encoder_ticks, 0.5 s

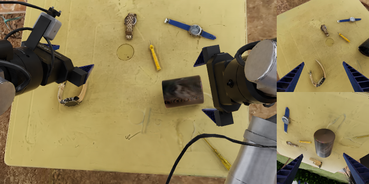R joints -36 -3 -10 -79 -30 101 -28, 388 -79 116, 3 45 -89, -82 -50 -28, 103. L joints 5 8 0 -135 10 87 93, 344 226 170, 57 -7 -82, -14 -99 -1, 103. Camera 208 -144 855, 15 26 -95, 38 -90 -19
1643,2016,1929,1151,1707,3192,1726,103,2106,2141,2053,510,2166,3041,3101,103

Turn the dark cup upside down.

1635,1996,1949,1205,1667,3162,1752,103,2106,2141,2053,510,2166,3041,3101,103
